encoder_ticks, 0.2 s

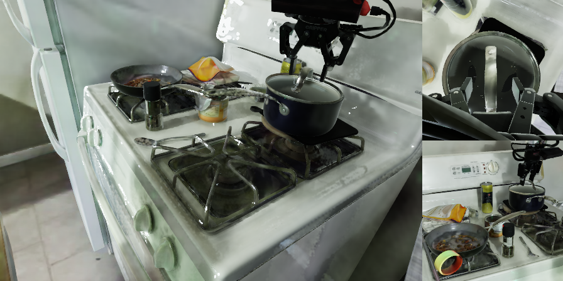R joints -27 29 28 -81 -10 118 -19, 741 -50 170, 19 7 -98, 33 -94 0, 63. Camera 227 -363 342, 54 66 -53, 79 -61 5
1743,2373,2368,1129,1933,3391,1832,63

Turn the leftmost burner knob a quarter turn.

1742,2369,2368,1131,1935,3382,1831,62
